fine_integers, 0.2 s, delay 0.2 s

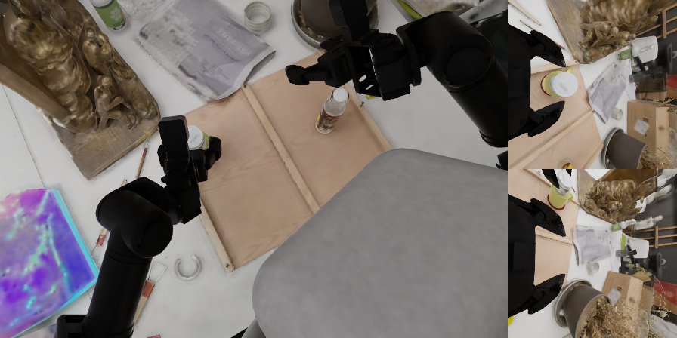R 491 -230 253, 70 12 -70, 17 -99 0, 92. L 470 73 137, 67 -24 -71, -34 -94 0, 84. Camera 155 62 898, 23 -11 -97, -45 -89 0
49085,-23041,25307,-28268,-2417,-11825,9211,47009,7309,13660,27425,-4868,11404,8402

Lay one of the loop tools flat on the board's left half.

49098,-23067,25315,-28268,-2413,-11824,9240,45742,7598,16501,27440,-4892,11347,8432
